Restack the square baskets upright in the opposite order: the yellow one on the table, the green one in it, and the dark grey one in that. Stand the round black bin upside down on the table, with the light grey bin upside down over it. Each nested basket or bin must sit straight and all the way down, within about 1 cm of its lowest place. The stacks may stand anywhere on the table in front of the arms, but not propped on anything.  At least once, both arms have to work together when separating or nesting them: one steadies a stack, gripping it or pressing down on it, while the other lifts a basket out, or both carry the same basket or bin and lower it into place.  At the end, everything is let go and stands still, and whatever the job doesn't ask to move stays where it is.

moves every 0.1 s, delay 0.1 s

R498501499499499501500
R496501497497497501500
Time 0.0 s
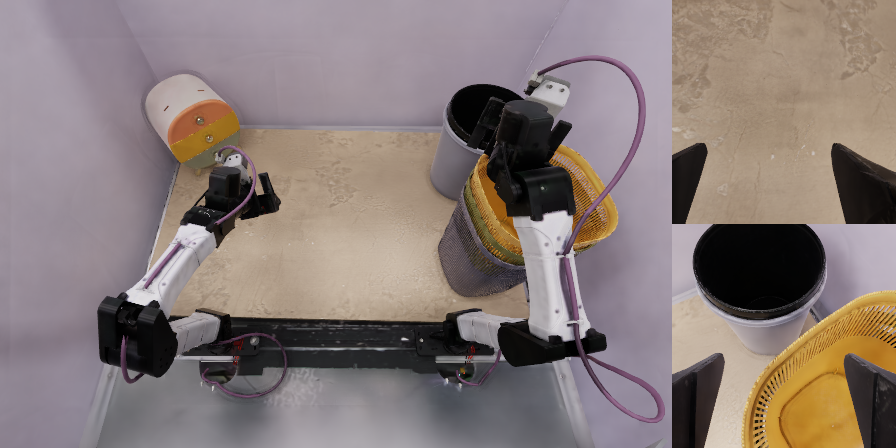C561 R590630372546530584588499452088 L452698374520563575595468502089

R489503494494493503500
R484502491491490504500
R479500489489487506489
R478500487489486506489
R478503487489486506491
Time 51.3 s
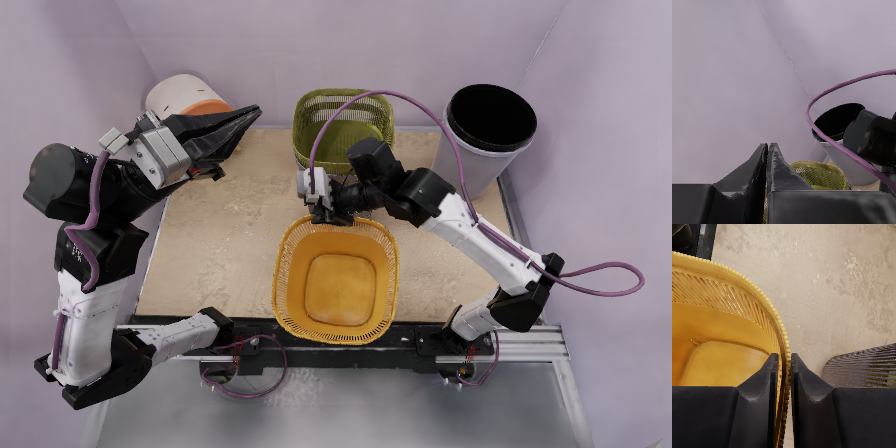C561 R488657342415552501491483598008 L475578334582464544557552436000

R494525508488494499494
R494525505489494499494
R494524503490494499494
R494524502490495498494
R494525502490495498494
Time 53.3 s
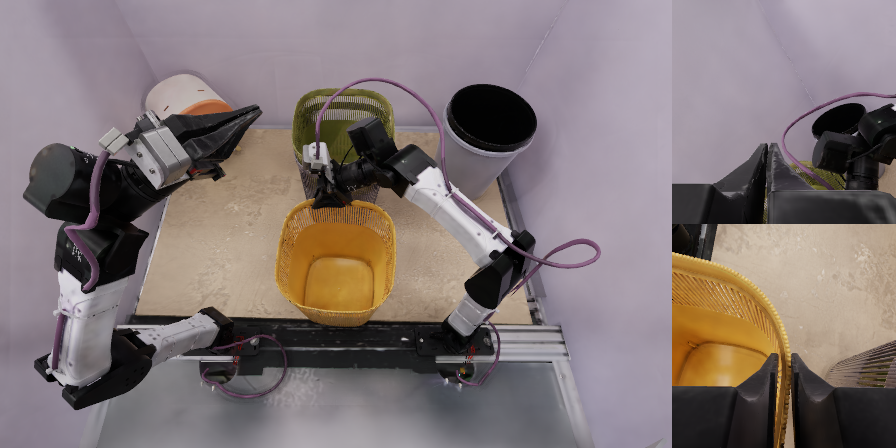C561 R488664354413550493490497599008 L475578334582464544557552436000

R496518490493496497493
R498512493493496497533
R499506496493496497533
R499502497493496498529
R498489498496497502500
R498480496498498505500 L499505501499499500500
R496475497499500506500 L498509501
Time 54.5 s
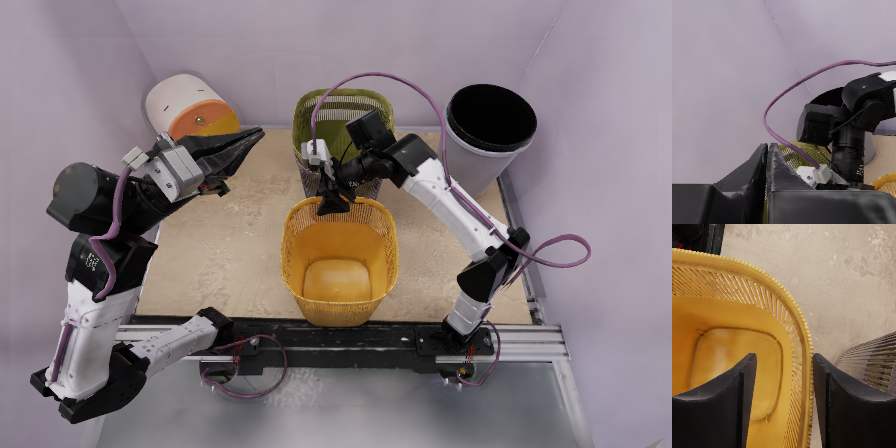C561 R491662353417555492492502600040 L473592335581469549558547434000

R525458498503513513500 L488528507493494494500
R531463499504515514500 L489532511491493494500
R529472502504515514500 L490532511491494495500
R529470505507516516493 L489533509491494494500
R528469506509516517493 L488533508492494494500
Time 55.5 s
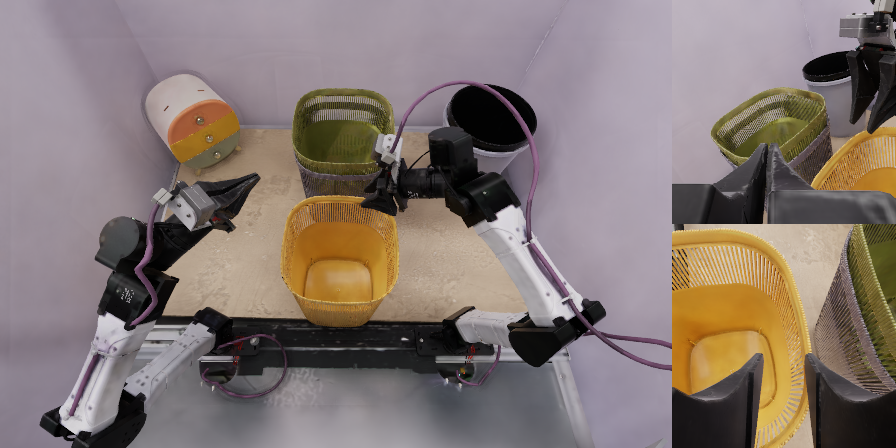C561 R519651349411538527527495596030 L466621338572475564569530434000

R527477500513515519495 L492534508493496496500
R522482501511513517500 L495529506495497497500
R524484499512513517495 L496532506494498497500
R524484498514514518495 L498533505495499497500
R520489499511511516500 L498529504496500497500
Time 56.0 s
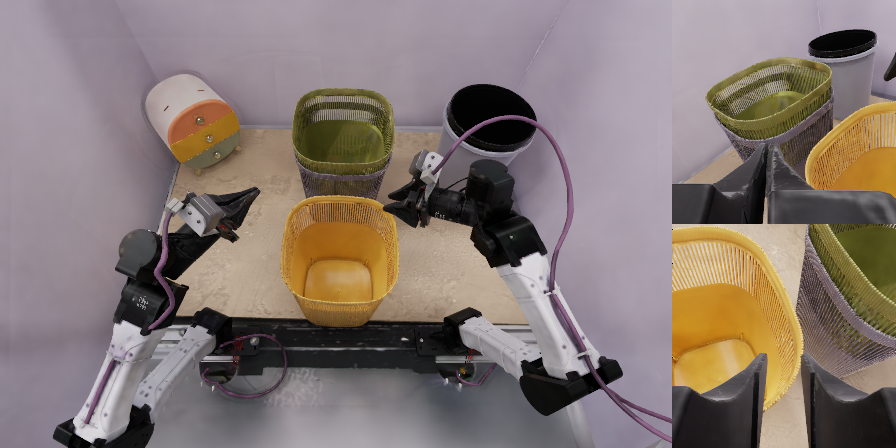C561 R530652346414523545544490589022 L464635341568479570573523436000

R522490496513512517494 L499532505495500498500
R522489496515513518495 L499532504496500498500
R518492497513511516500 L500527503497501498500
R518499497512512515495 L500532503496501498500
R518496496514513516495 L499532503496500498500
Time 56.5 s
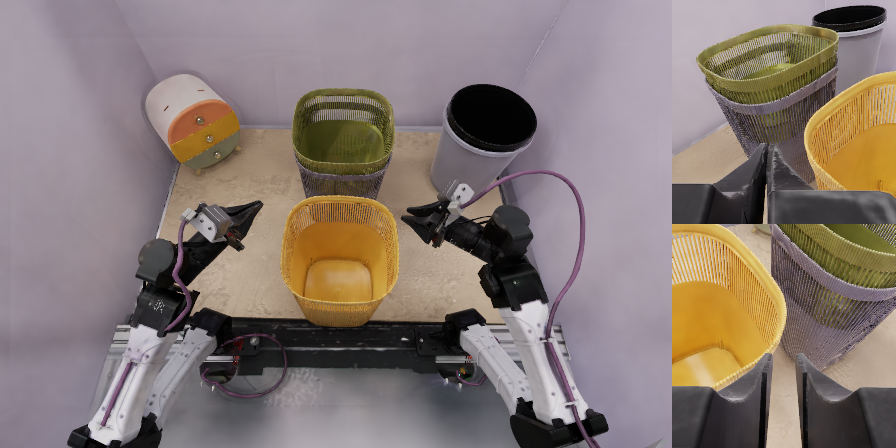C561 R540655342421506560559486579016 L463649343566484573575518436000

R515500499511512514500 L501528502497501498500
R514505499509511513500 L501530501497501498500
R511502499509510512500 L501526500498501498500
R509507499508509511500 L501527499498501498500
R506500500507507510500 L501518499
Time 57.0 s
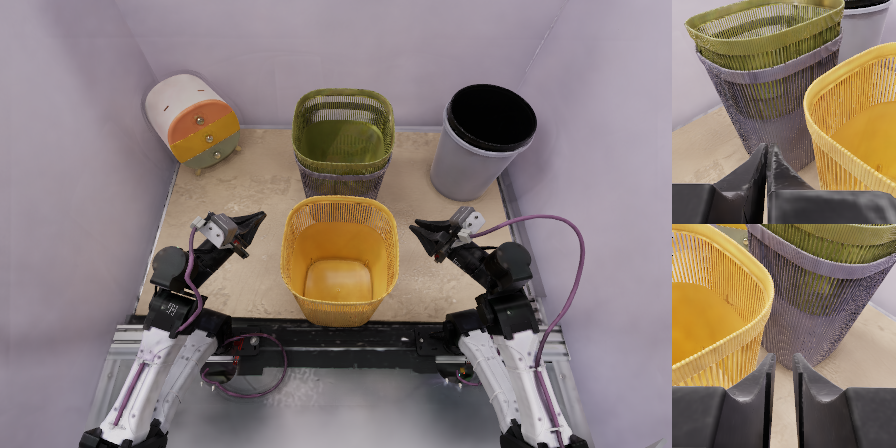C561 R545665340430497571571487569012 L462662343566487574575515436000

R503496500507504509489 L501514499
R502495501506503508489 L501511498
R501498499506502507494 L502513497
R499497499506501507500 L502512498
R498496498506500507500 L502510498
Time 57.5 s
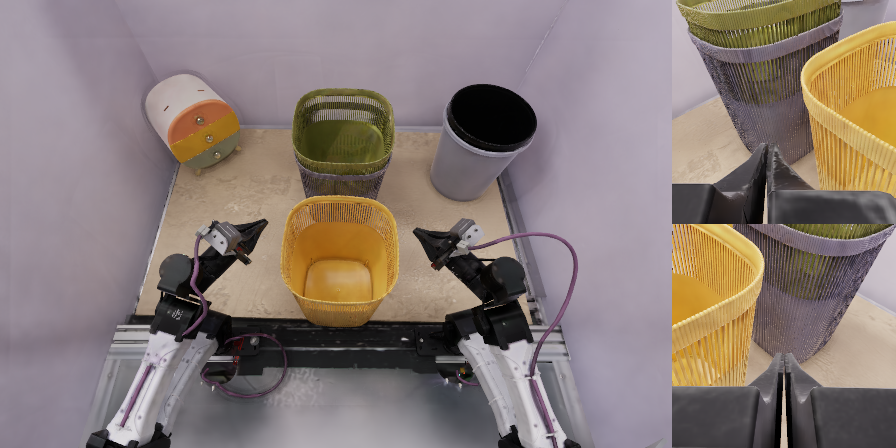C561 R546670339433494574574487566000 L462667343566487574575514436000

R499494499505500507500 L502508499499501499500
R499493499505500507500 L502507498
R498493499505500507500 L502508498
R498495499505500507500 L502510498
R497493500505499507500 L503509498
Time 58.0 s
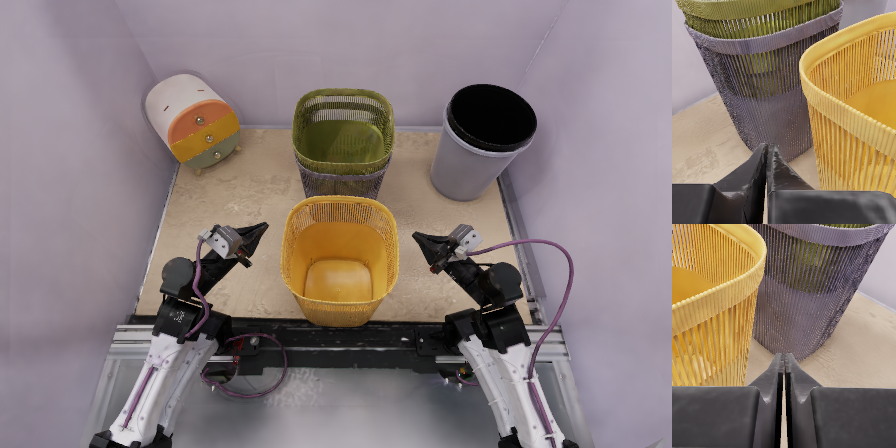C561 R547673338433494574574487566000 L462670343566487574575514436000

R498489500505499506500 L503505499
R498487501505499506500 L503502499
R498485500505499506500 L501502500
R497486500505499506500
R498485500505499506500
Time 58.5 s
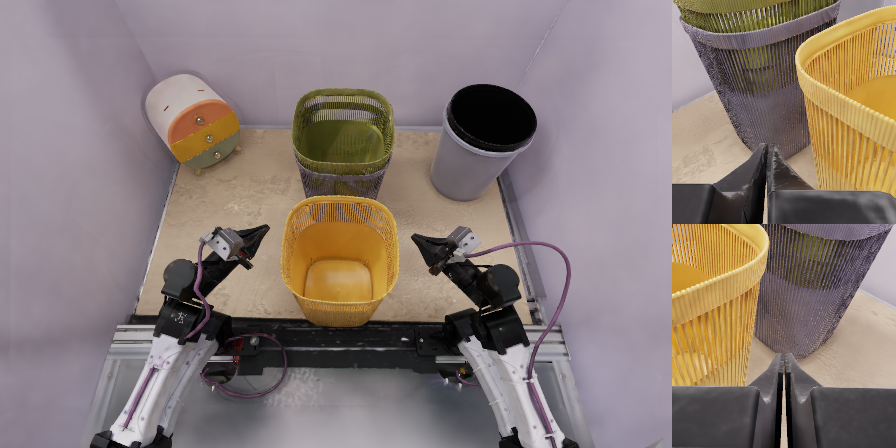C561 R546674338433494574574487566000 L462671342567488574575514435000

R498486500505499506500
R499487501505500505500
R499488500505500504500
R499490499504500502500
R500492500503500501500
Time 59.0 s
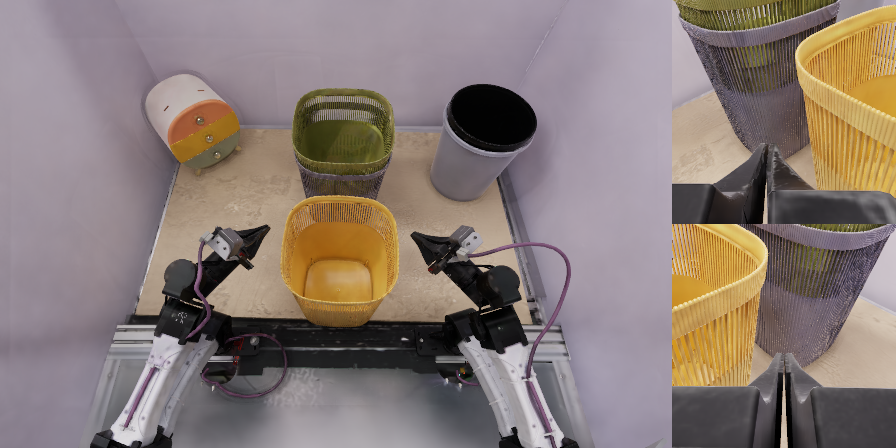C561 R546672339434488574575489565000 L462672342567487574575513435000

R500497500
hold
hold
hold
hold
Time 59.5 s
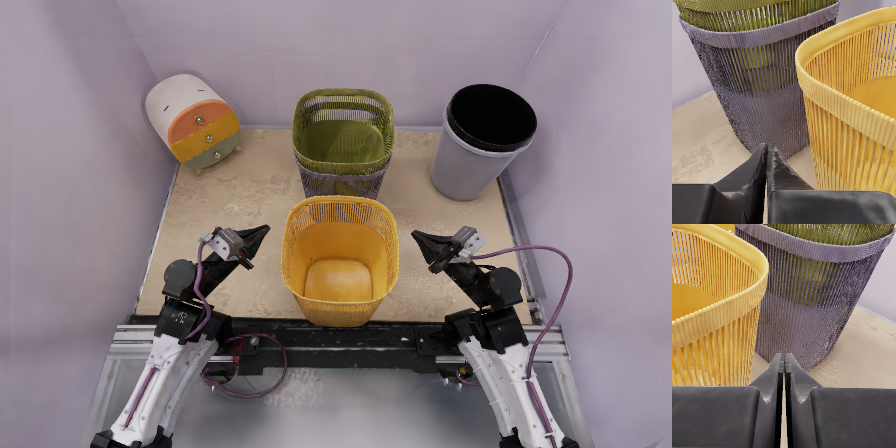C561 R546670338434486573575488565000 L463672342567487573575513435000

R498502497499499499500 L502500497500502500500
R496502494499497499500 L504500494500503501500
R491503487499494498500 L509501486499507501500
R487503481499491498500 L514503479499510502500
R481503476499488497500 L517504474498513503500
R481502475499487496500 L519505472498514504500
R482501480499488496500 L519505478498513505500
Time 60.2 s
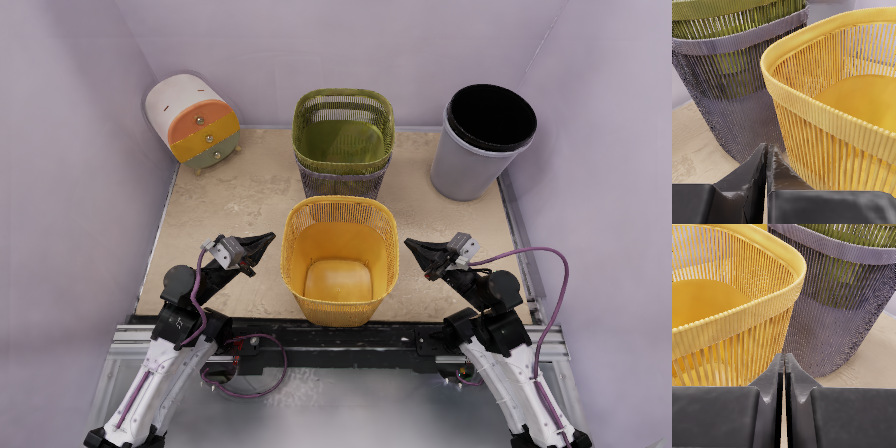C561 R539672332423488563564489576000 L468672335575487564566513426000

R485498485500490496500 L519502482499513505500
R488493492501493497500 L515497490500509504500
R487492495502493497500 L513495495500507504500
R490488498502496498500 L511489497501505503500
R492482499504496499500 L508482498503504502500
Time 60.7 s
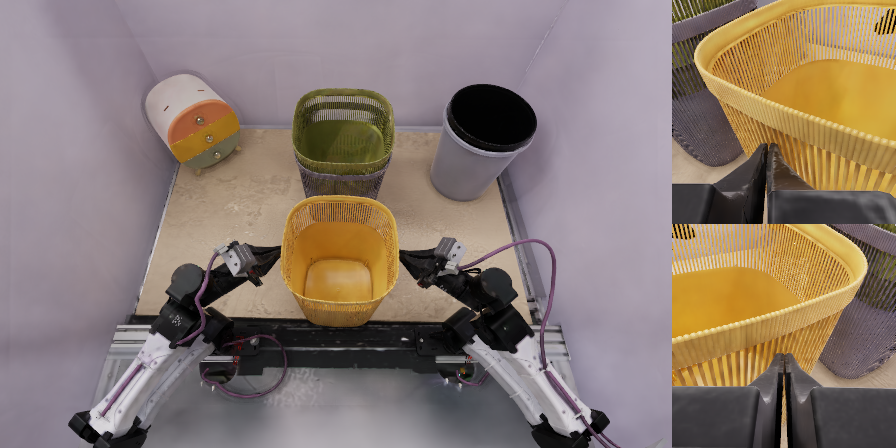C561 R535674329418493557557489581000 L474675332583493556556513418000

R492476496504495500500 L507477496503505501500
R492470494504494501500 L507470494504506499500
R492466495505494502500 L507466494505506498500
R493463497506495504500 L507463496506505497500
R493466500506496504500 L507466499506504497500
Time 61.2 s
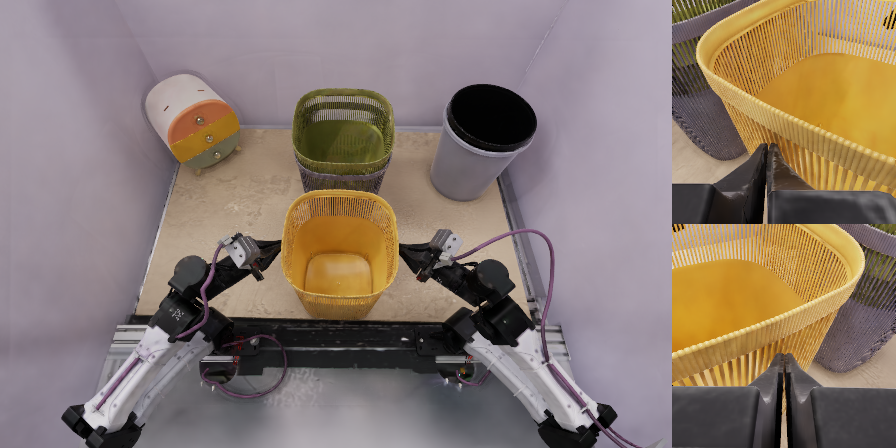C561 R534672332420498560559488580000 L473673334580496560560512421000

R493469502507497505500 L507469501506504497500
R493469503507497506500 L506471501506504496500
R493467502509497506500 L506469500508504495500
R493464501510496507500 L506466499509504494500
R493464501510496507500 L506465499509504494500
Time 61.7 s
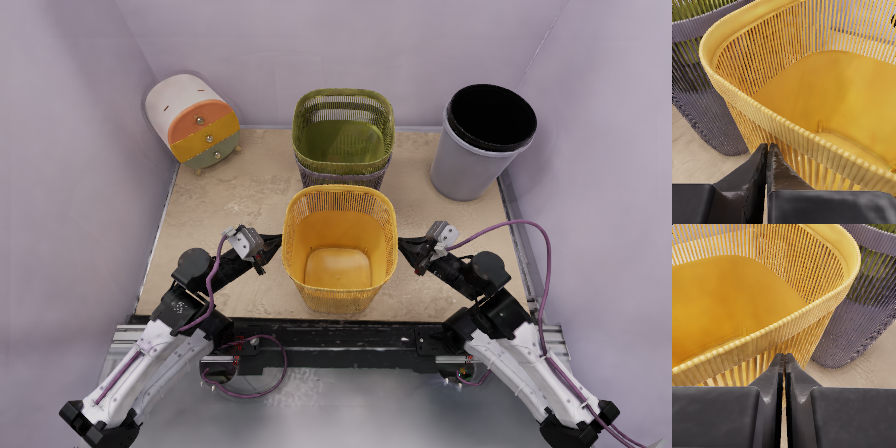C561 R534673336423501563563489577000 L473674338578500563562511423000

R493464499510496507500 L506465498509504494500
R493465498510495507500 L506466498509504494500
R493465497510495507500 L505465498509504494500
R493465495510494507500 L506465497509505494500
R493466494509494507500 L506466495509505494500
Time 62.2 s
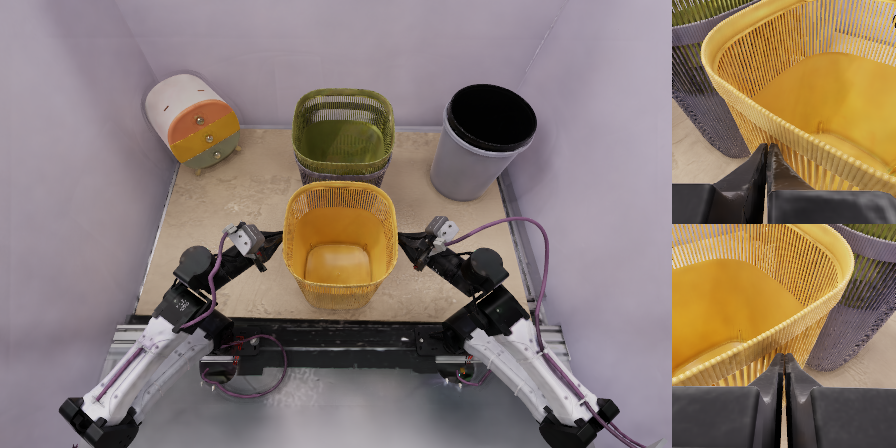C561 R535672339424500565565489575000 L473673340577499564564511424000

R493467492509494507500 L506466494509505494500
R492468491509493506500 L505466493509505494500
R492469491508493506500 L505467493509506495500
R492471491508493506500 L506468492509506495500
R492472491507493505500 L506470492508506495500
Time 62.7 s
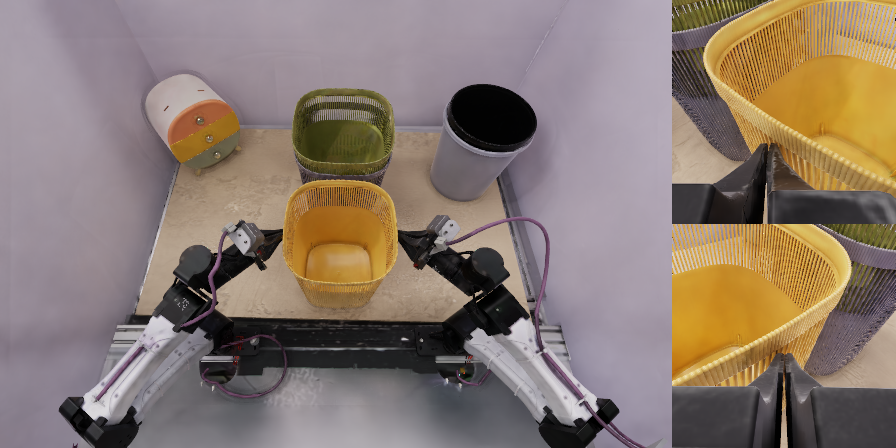C561 R535670339425497566565488575000 L473671340576497565565512425000

R493475491507494505500 L506474493507506496500
R493476491506494505500 L506476493506506496500
R493476491506494504500 L506477492506506496500
R493477491506494504500 L506477492506506496500
R493477490506493504500 L506477492506506496500
R493477489506493504500 L506477490506506497500
R493477487506492504500 L506477488506507497500
R493480485505492504500 L506480486506508497500
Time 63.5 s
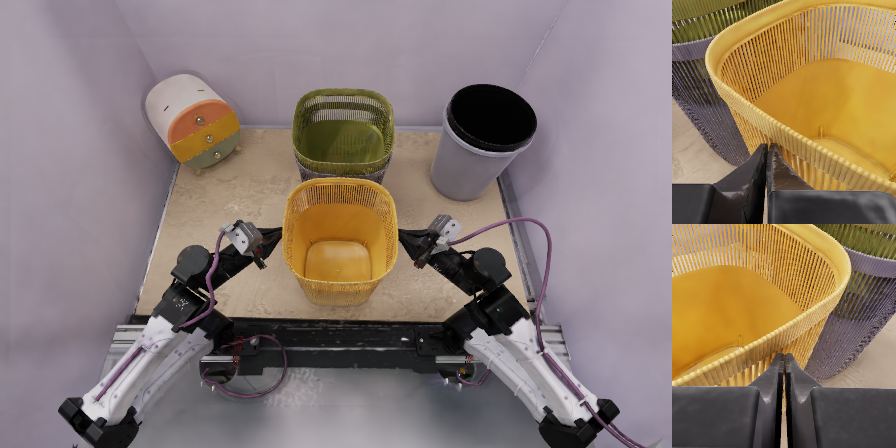C561 R535668339424495565565488575000 L473669340576495565565513425000

R493487484504492503500 L506488486504508498500
R493491484504492503500 L506494485504508498500
R494499486503493502500 L506502487503507499500
R494507491502494502500 L507510490502507499500
R496514495501496501500 L505517494501505500500
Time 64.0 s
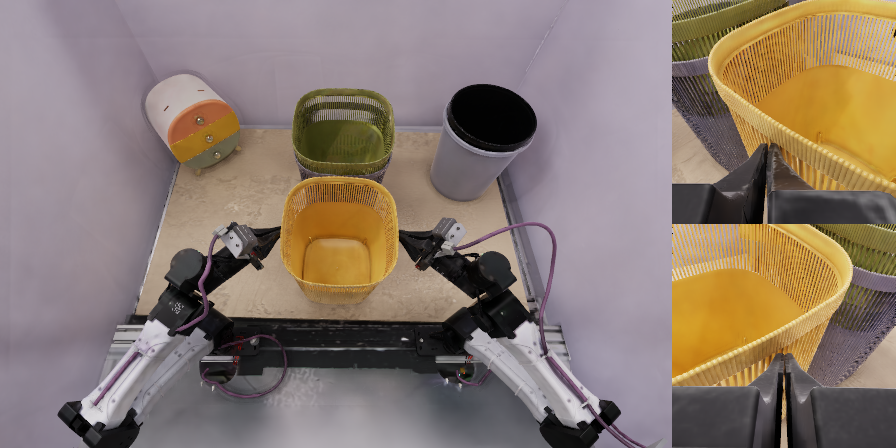C561 R534665336423491563563487576000 L473666338577490563564514424000

R498520498500498501500 L504522497500503500500
R503516500501500501500 L498518500500501500500
R509511502502503502500 L492512502501498499500
R517507509501507502500 L484508509501494499500
R524507516500510502500 L477507516500490498500
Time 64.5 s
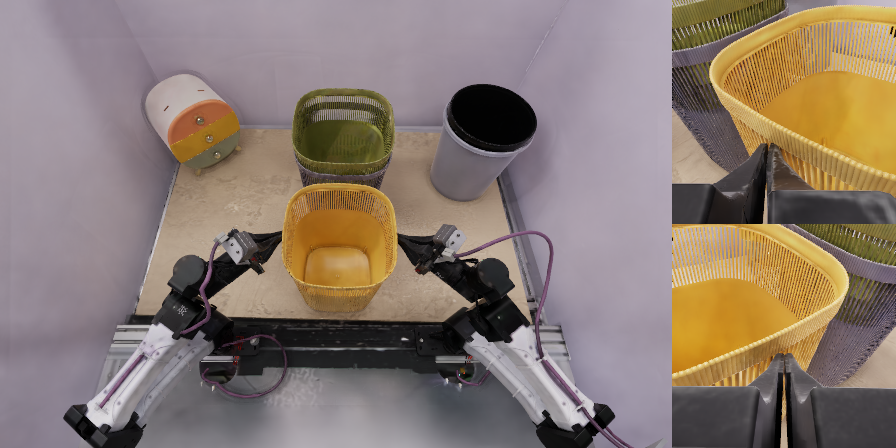C561 R536668336423487563564486575000 L472669338577487563564515425000

R526507529500512501500 L476507530500488499500
R524510538498511501500 L478511540498488500500
R514513532497507500500 L486514535497492500500
R508513535497503500500 L491513539496495500500
R506508536499502500500 L494508539499496500500
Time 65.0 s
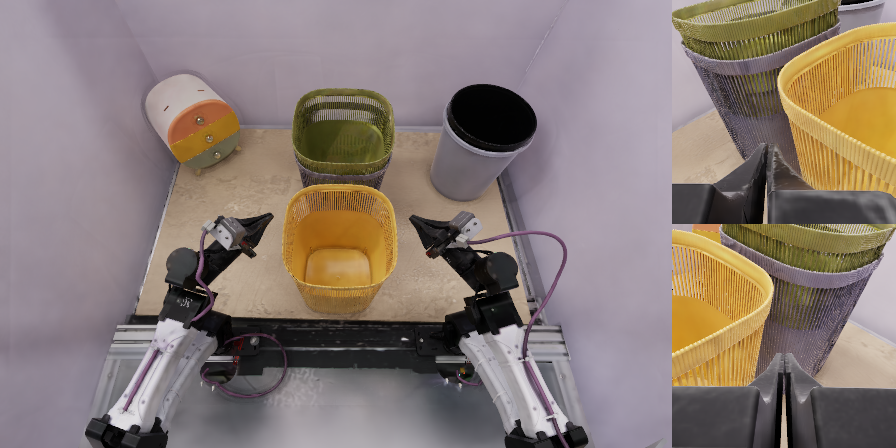C561 R544666347433484572574486565000 L465667349568484571573515434000

R508503543501503501500 L493502545501495500500
R508505534500504501500 L493501536501495500500
R507498532502504501500 L492492535503495499500
R508490532505504501500 L491482536506494498500
R511485540506505501500 L490477543508494498500
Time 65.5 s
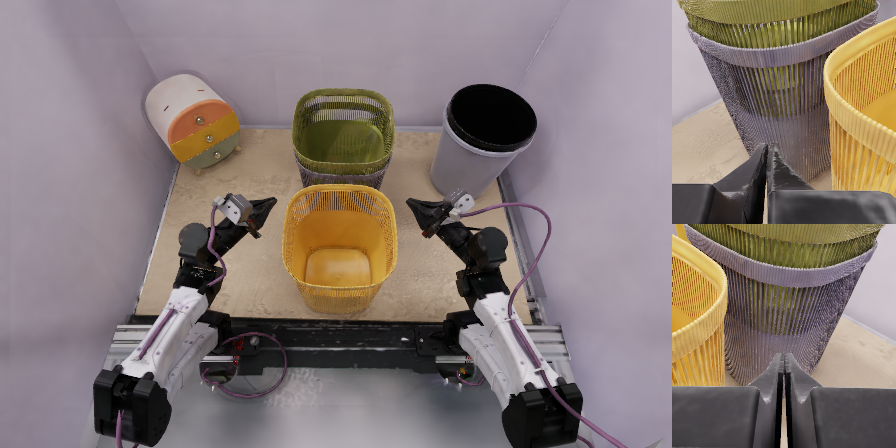C561 R545667360434483573575486565000 L465669363567484572574515435000

R511487536504506501500 L491486537505494499500
R511489536504505501500 L490491538503494499500
R512487536505505502500 L490488538504494499500
R514480540507506502500 L489481543506493498500
R513485535504506502500 L489488538503493499500
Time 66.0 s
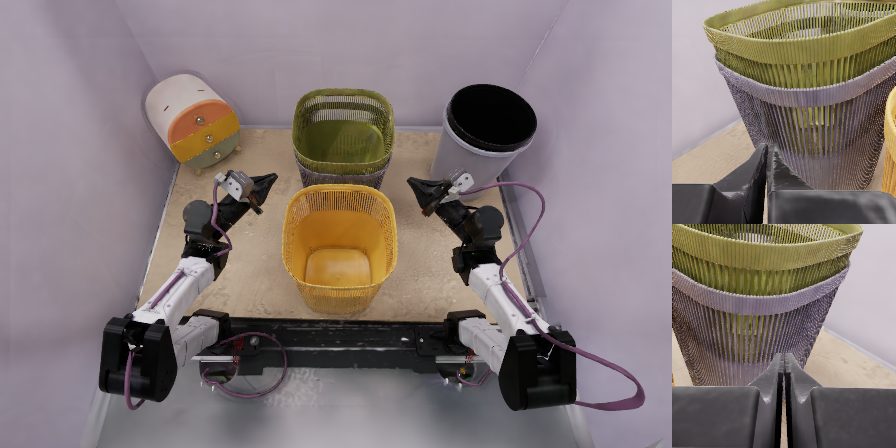C561 R547665376436481574577484562000 L465665378566480573575518437000

R511489529503505501500 L488492533502494499500
R511488524504505501500 L488492528502494499500
R512491525502505501500 L488493528501494499500
R512497523500505501500 L489498525500494499500
R511498519499505501500 L489500521499494499500
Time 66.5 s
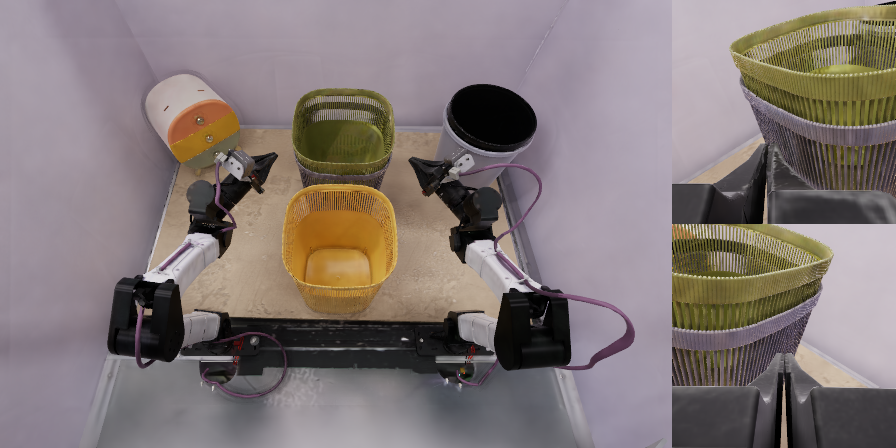C561 R548662386437477574578482560000 L464661388564476573577520439000

R510498516499505501500 L489501519499494499500
R510500512498505501500 L488502515498494499500
R510501512498505501500 L488502514497494499500
R511503513498505501500 L488502515497494499500
R511502515498505501500 L488502517497494499500
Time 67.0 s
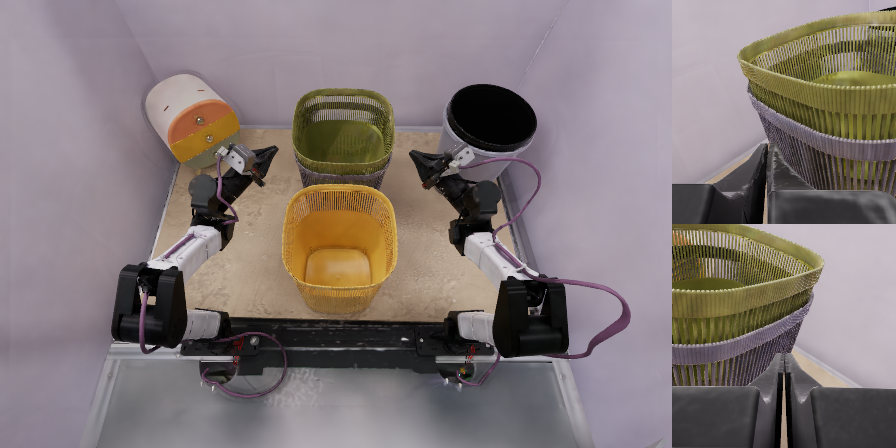C561 R548660388437475574578481560000 L465660391564474572577521439000

R512503516497505501500 L488504518497494500500
R511502513497505501500 L487506515496494500500
R510502509497504501500 L488506512496494500500
R510504507497504501500 L488506509496494500500
R510505506497504501500 L489506509496495500500
